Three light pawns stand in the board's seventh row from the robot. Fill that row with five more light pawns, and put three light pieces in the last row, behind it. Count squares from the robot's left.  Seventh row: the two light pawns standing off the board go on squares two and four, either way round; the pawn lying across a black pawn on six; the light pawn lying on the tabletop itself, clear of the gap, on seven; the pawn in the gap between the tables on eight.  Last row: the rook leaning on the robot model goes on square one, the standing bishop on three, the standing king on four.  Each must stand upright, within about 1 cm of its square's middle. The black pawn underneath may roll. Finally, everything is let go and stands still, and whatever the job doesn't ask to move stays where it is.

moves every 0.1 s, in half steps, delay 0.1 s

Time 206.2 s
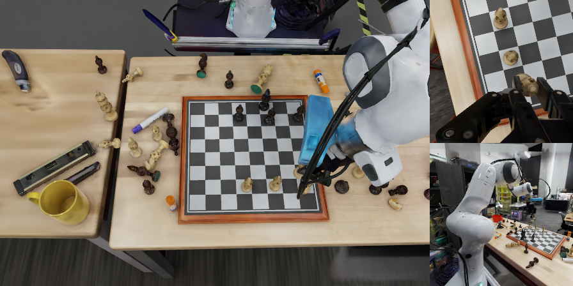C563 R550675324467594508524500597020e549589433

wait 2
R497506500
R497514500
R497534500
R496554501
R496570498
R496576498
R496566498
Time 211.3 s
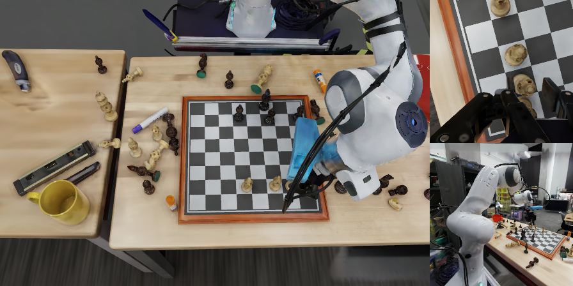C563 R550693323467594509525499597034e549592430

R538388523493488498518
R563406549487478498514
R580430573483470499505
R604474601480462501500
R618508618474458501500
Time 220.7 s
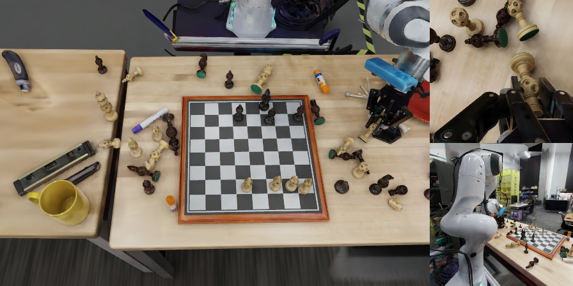C563 R610703363470582452466538586025e559577455

R502482499
R492462491
R483442480
R461430457494510490490
R441426440492518481490
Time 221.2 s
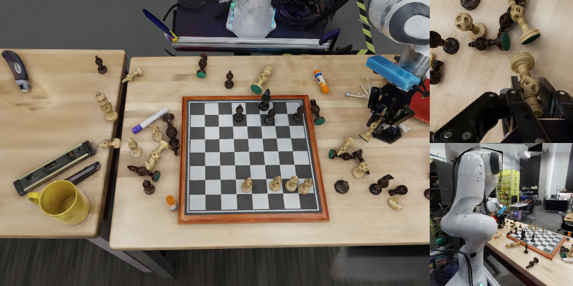C563 R609699362470583453467537587025e557576457

R429428429490532467490
R425430424490540454490
R427430426490546448490
R428426430490548445490
R430424433492550447490
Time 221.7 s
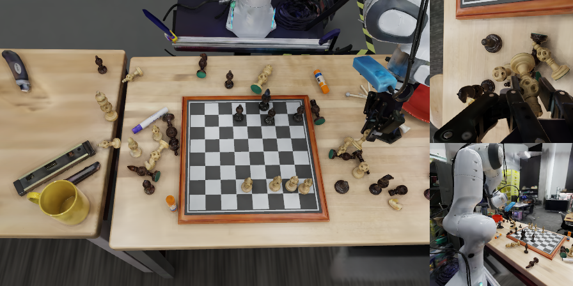C563 R596686348478587455498545589025e550573460

R435422435492550447490
R435420432495550447490
R435420429496552449490
R433422423499552449490
R433424421500552450490
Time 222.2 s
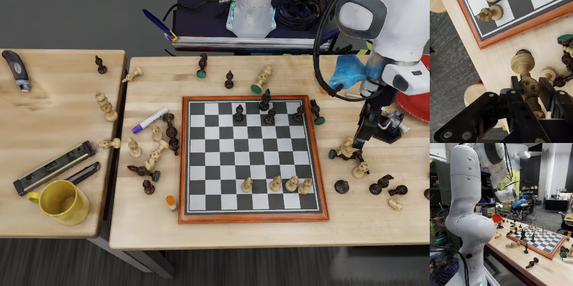C563 R582672336495591459544539581025e544571464

R431432415501552452490
R428440414505554454490
R429466416509550458490
R433490415512546461490
R445532423513544463490
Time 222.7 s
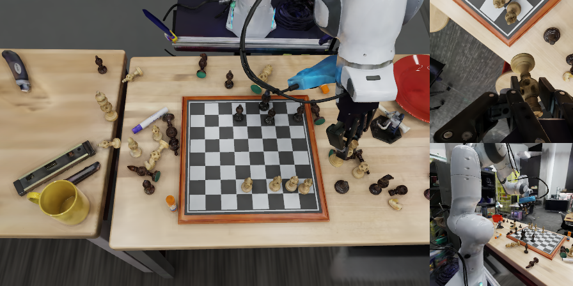C563 R569659323511591460579517559025e541571462

R456566432514542464490
R470590446514536470490
R479598457512532477490
R489588465507522486490
R493576470502516493490
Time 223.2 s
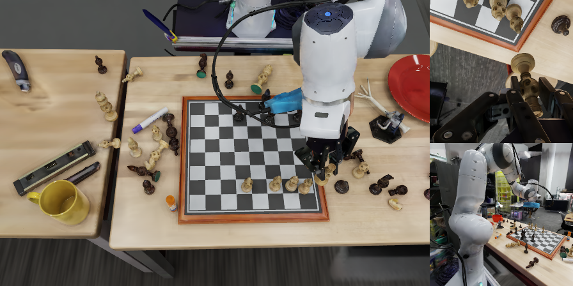C563 R562669317521591465591495541025e540575452

R497554474500510497490
R496538477497508500490
R494520481497506500490
R494510484
R494506484
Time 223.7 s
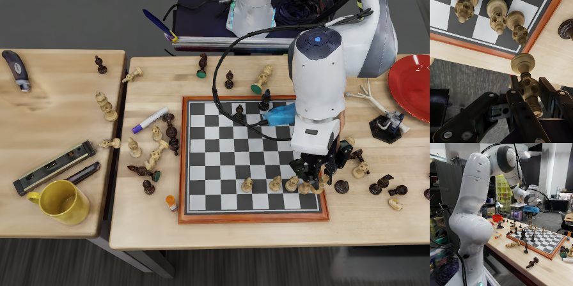C563 R562679315523591465593491536025e541578447

R493506485
R493506485
R493506485
R494506487
R497504490
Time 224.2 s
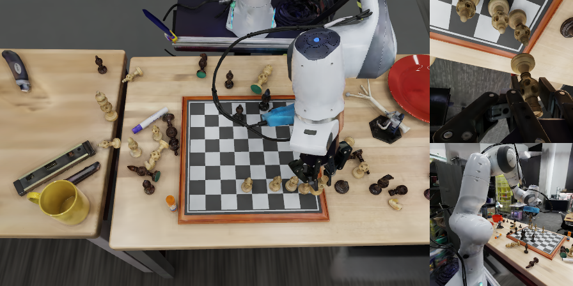C563 R561680314522591464593491536025e541578446

R499502493
R500500494
hold
hold
hold
